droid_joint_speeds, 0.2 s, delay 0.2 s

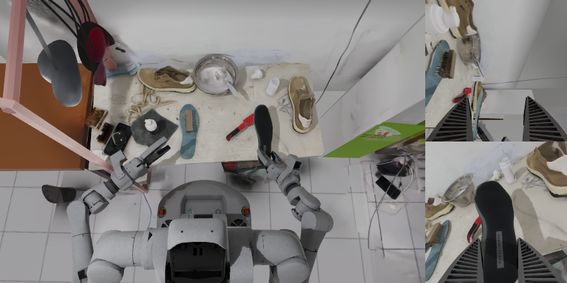R joints -92 -1 40 -152 61 -72 -3, 361 -276 106, 74 24 -63, -9 -89 -44, 64. L joints 89 22 -29 -114 -113 65 -12, 369 146 210, 65 -76 0, 0 0 100, 101. Camera 44 -24 1302, 29 -2 -96, -1 -100 1

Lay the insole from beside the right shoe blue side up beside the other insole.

[-0.02, 0.07, -0.23, 0.39, 1.13, 0.21, -0.41, 0.75, -0.04, 0.01, 0.13, -0.05, -0.03, -0.13, 0.09, 0.15]
